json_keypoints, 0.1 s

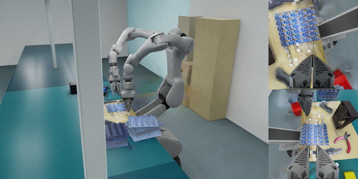R 461 -123 82, 4 42 -91, 100 -9 0, 29. L 439 122 38, 0 -1 -100, -96 26 -1, 1. Camera 961 1687 809, -32 -88 -34, -94 34 0
{"right": {"points": [455.8, -173.6, 190.2, 436.3, -120.7, 81.5, 484.9, -125.0, 81.7]}, "left": {"points": [438.1, 123.1, 157.9, 428.6, 125.2, 37.8, 448.7, 119.7, 38.0]}}

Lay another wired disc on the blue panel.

{"right": {"points": [455.9, -173.7, 190.3, 435.8, -120.8, 81.5, 485.6, -125.2, 81.7]}, "left": {"points": [423.8, 95.2, 158.0, 414.1, 97.6, 38.0, 434.3, 93.1, 38.0]}}
